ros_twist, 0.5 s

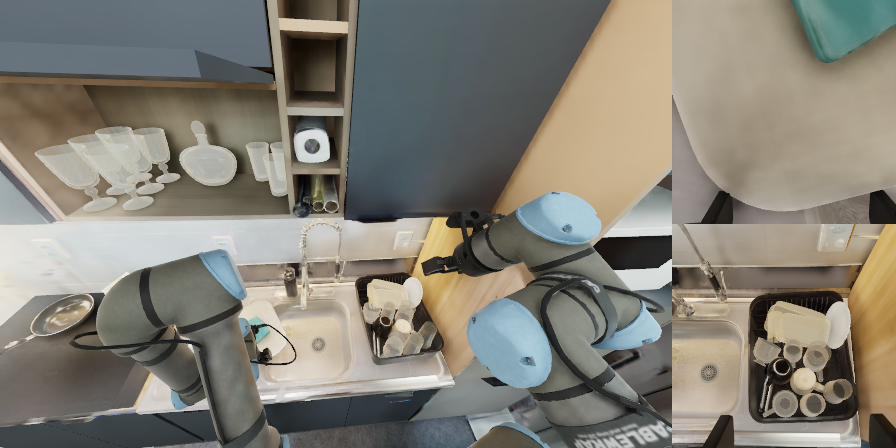R 374 -309 721, 46 1 -89, 2 -100 0, 88. L 398 281 126, -1 0 -100, 24 -97 0, 88. Camera 27 9 1157, 79 -8 -61, -8 -100 3

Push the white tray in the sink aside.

right_twist: {linear: {x: 0.000, y: 0.000, z: 0.000}, angular: {x: 0.00, y: 0.00, z: 0.00}}
right_gripper: {position: 0.088}
left_twist: {linear: {x: 0.038, y: -0.026, z: 0.003}, angular: {x: 0.00, y: 0.00, z: 0.17}}
left_gripper: {position: 0.088}
